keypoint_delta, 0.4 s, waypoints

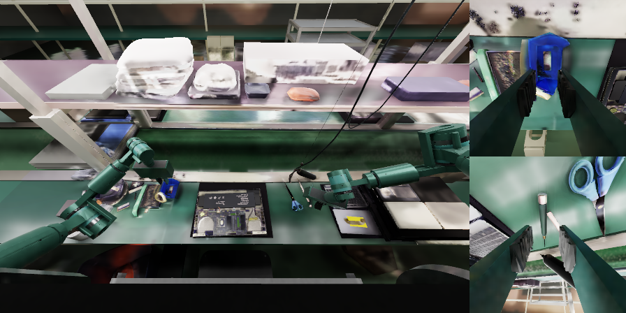R 413 748 343, 15 91 39, -93 -1 38, 32. L -379 705 419, -1 100 5, 100 1 1, 26. Base. Camera 821, 0 77 64, 100 0 0

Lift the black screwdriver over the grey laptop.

R526550543496499502506500499 L500500500496500500505500500 B500500500
